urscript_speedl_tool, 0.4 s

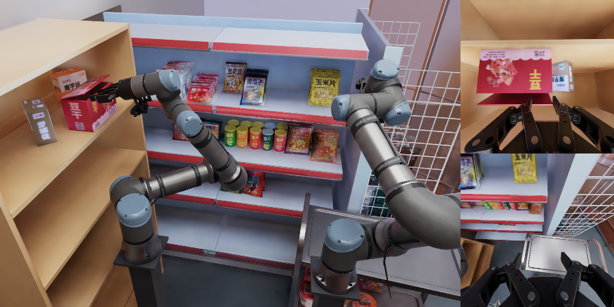R 487 614 1149, 7 87 48, 99 1 -16, 87. L -489 499 1168, -95 26 17, -18 0 -98, 51. Camera 1272, 0 54 84, 100 0 0

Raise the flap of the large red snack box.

speedl(in_tool([0.000, 0.000, 0.000, 0.00, 0.00, 0.00]), a=5) # right
rq_move(0) # right
speedl(in_tool([0.002, 0.015, 0.001, 0.00, -0.02, 0.01]), a=5) # left
rq_move(109) # left
